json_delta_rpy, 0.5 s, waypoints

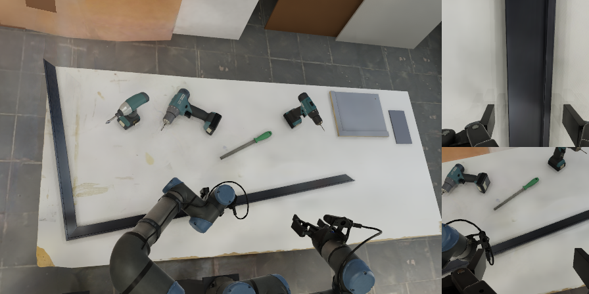R 246 -449 523, 59 -7 -80, -20 -98 -6, 88. L 372 -244 24, 0 1 -100, -99 -13 0, 70. Camera 145 193 1604, 29 -31 -90, -9 -95 30

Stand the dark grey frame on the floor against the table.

{"right": {"position": {"x": -0.1, "y": 0.0, "z": -0.1}}, "left": {"position": {"x": -0.2, "y": -0.4, "z": -5.6}, "grip": 0.73}}
